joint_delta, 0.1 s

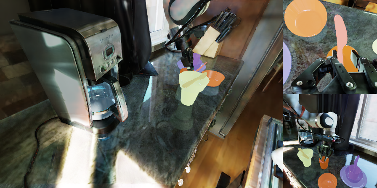R joints -15 15 8 -110 -11 101 -17, 483 -105 101, -44 -11 -89, -26 97 0, 31. Camera 256 535 420, 52 -60 -61, -75 -66 1

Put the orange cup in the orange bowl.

R497482503515512493475500
